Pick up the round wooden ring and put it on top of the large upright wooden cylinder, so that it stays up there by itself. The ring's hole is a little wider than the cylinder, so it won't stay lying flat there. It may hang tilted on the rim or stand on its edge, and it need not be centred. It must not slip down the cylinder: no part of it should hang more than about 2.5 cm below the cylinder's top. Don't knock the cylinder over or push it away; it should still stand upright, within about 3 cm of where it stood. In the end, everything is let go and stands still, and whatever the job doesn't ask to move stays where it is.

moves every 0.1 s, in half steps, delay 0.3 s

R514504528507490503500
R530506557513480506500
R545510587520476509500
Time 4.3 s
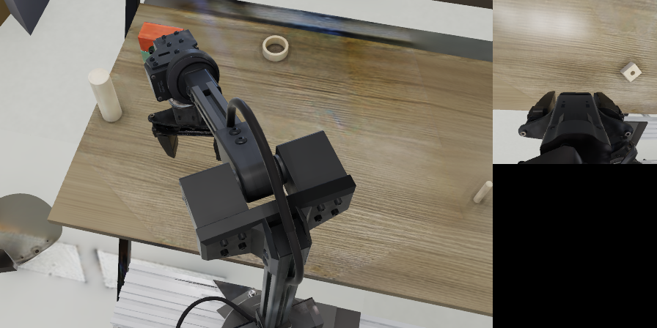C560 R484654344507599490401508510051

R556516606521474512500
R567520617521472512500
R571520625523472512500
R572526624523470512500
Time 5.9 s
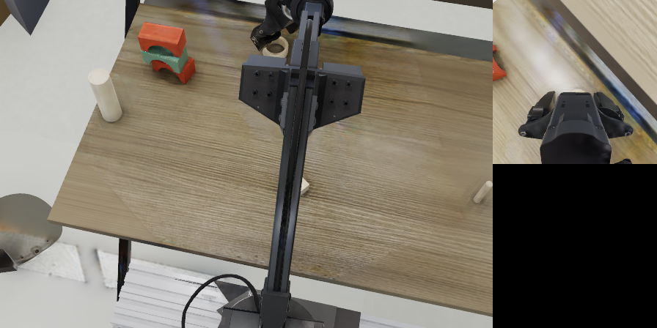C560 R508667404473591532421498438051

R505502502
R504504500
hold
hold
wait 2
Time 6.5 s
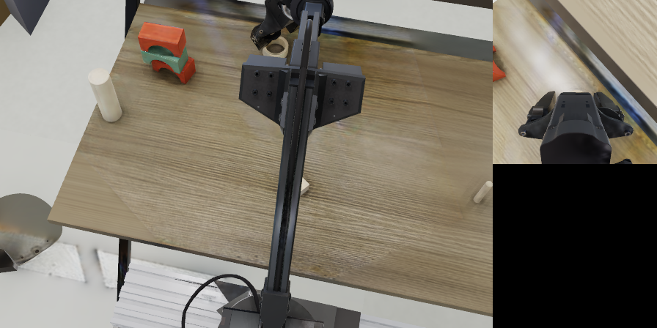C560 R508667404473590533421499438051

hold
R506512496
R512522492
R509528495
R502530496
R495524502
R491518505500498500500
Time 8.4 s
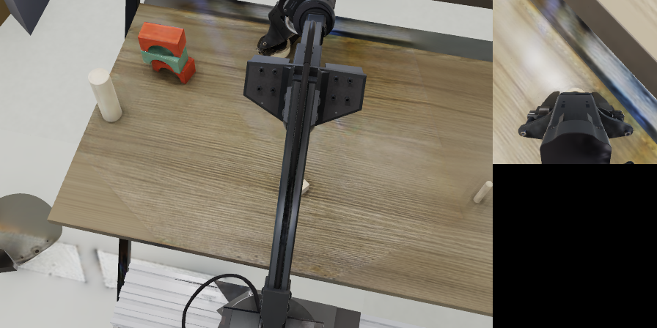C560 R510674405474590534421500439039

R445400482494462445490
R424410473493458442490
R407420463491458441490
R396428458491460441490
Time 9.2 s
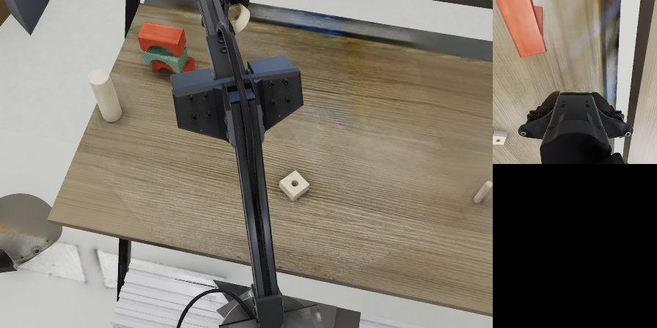C560 R494651396527595517464526411039

R390488447486458442490
R394498447487458440490
R409504453489462445490
R419508460489464449490
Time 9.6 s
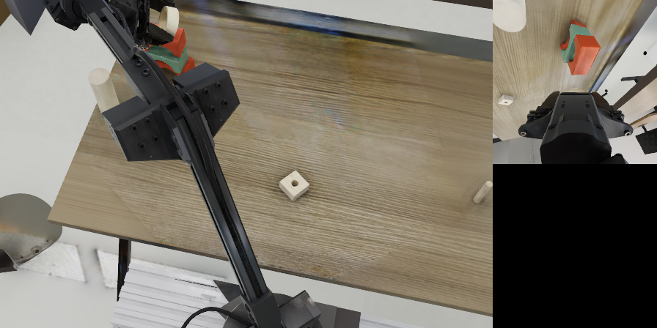C560 R473642385558578522502526403039

R440518467490472458490
R453526473493480466490
R472528483497490481490
R486526492500498496490
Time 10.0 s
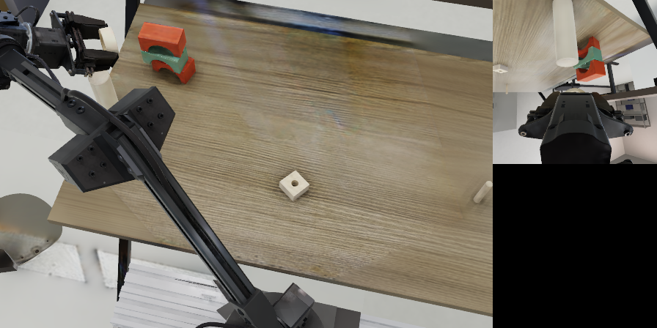C560 R454643376577551537539507408039

R497510497
hold
hold
hold
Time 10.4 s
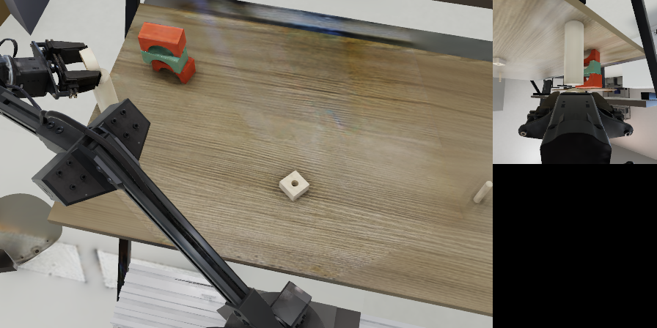C560 R449649373580543541546498411039

hold
R507498503
R512498503
R512496503
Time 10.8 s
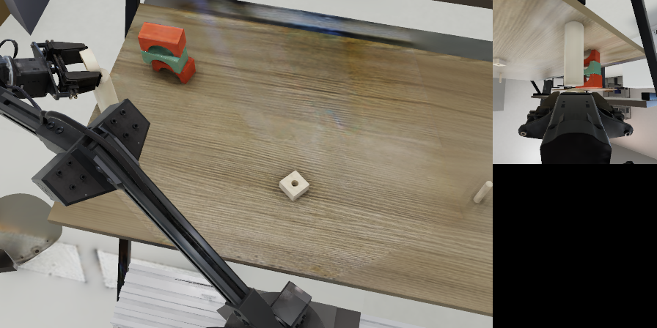C560 R449649373580543541546499411039

R508504501
R504508502
R504510502500500500490
R504508502
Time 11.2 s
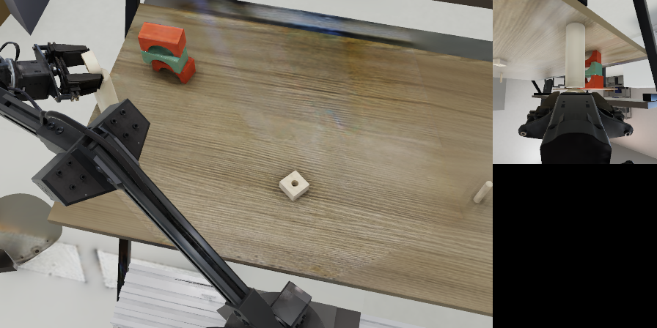C560 R449649373581543541546498411039

R504510502
R504512502
R504510502
R500500500
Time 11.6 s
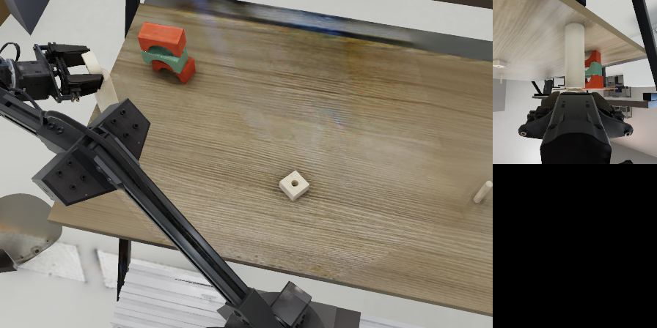C560 R449650373580543541546500411039

hold
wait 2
R502504501500500500514
R502502501500500500513
R502502501500500500509
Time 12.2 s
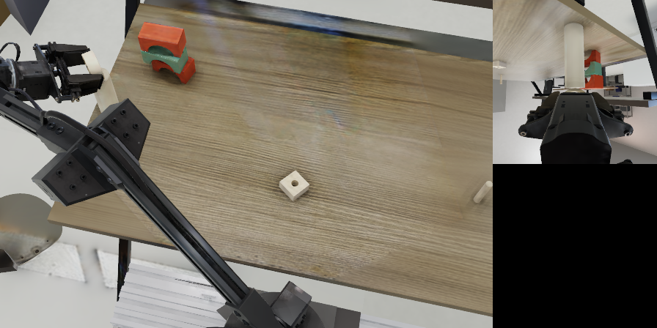C560 R449650373580543541545501411039

hold
hold
hold
hold
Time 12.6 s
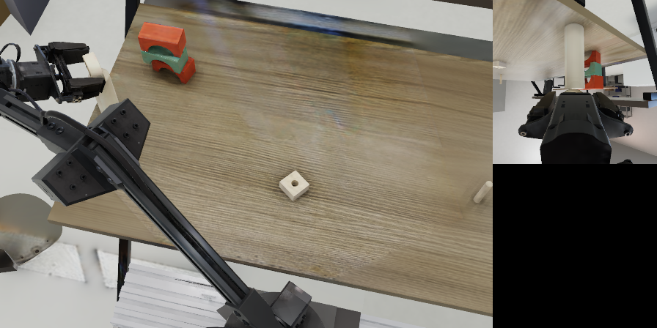C560 R450650373580543541546500411050

R490492493
R478484486
R467476481
R456466476501498498500
R454464475
R457466474
R471474483
R481482487
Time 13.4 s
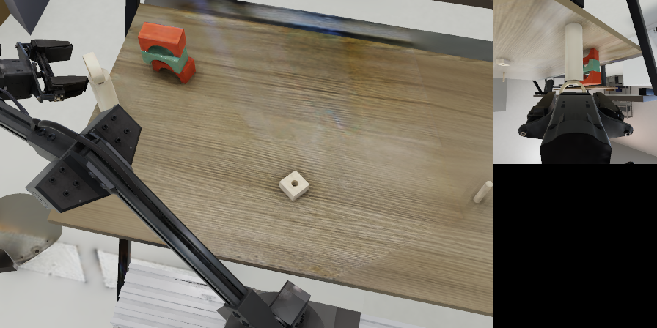C560 R445646371580543541545500411050

R492490492
R497494497
R499494497
R499494497
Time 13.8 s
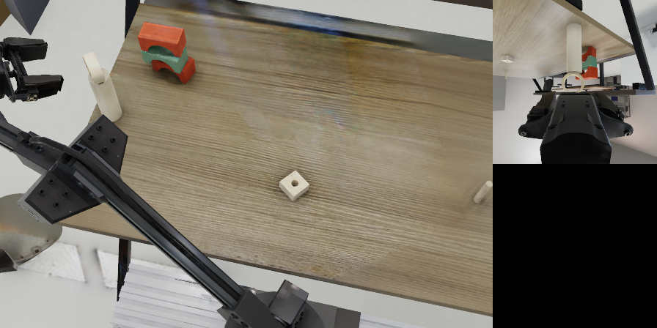C560 R439642367580544542546500411050

R499494497
R498494495
R499498497
hold
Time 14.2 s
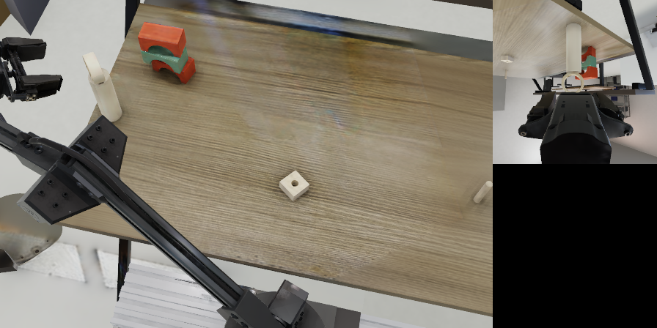C560 R439642367580543542546500411050

hold
hold
hold
hold
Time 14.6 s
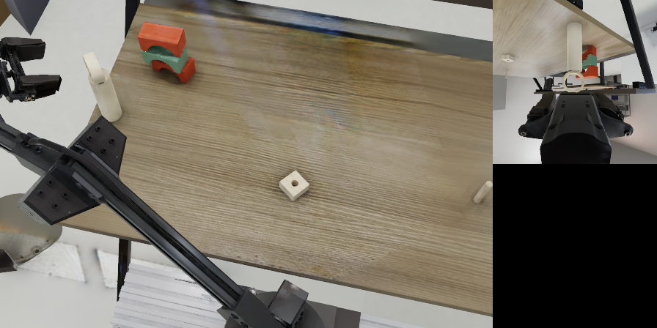C560 R439641367580543542546500411050

hold
hold
hold
hold
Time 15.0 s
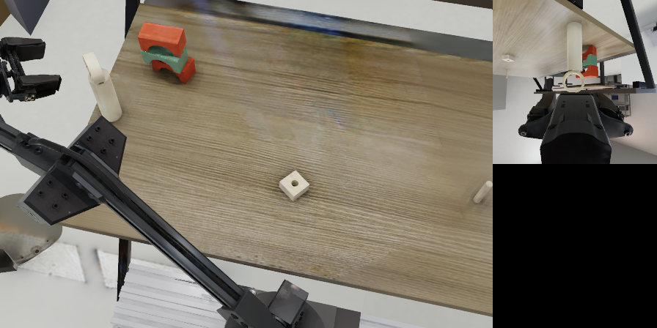C560 R439641367580543541546500411050

hold
hold
hold
hold
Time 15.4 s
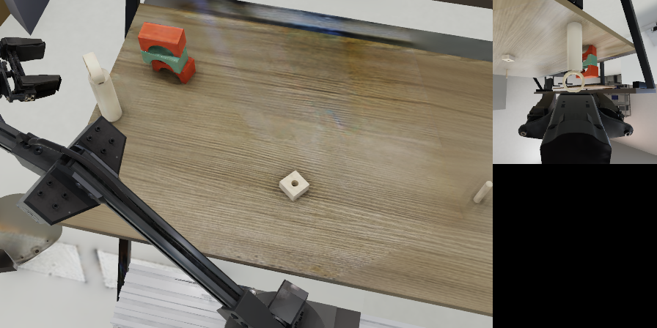C560 R439641367580543541546500411050

done
